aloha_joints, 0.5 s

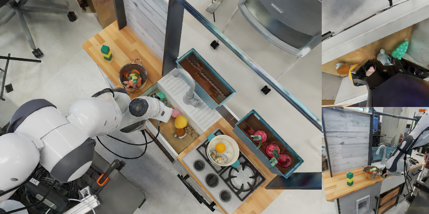R joints -5 83 2 -79 16 186 9, 687 -61 -76, 37 -4 -93, 48 86 16, 46. Camera 422 -280 1064, 22 19 -96, 66 -75 0
[-0.084, 1.457, 0.027, -1.379, 0.283, 3.252, 0.157, 0.52]

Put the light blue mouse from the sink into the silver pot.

[-0.084, 1.438, 0.029, -1.419, 0.284, 3.261, 0.158, 0.63]
